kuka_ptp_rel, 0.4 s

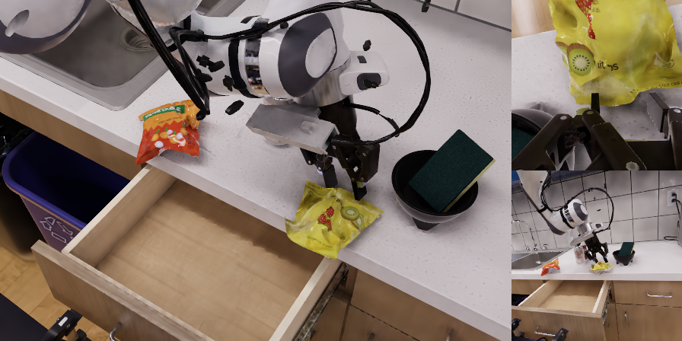R joints 10 30 -19 -114 -17 141 12, 595 -142 213, -4 -34 -94, 10 93 -34, 50. Camera 17 -383 953, 54 38 -75, 57 -82 0

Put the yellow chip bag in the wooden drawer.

PTP_REL {A1 -0.09, A2 -0.26, A3 0.07, A4 0.12, A5 -0.05, A6 -0.36, A7 -0.12}
GRIP(53.8)
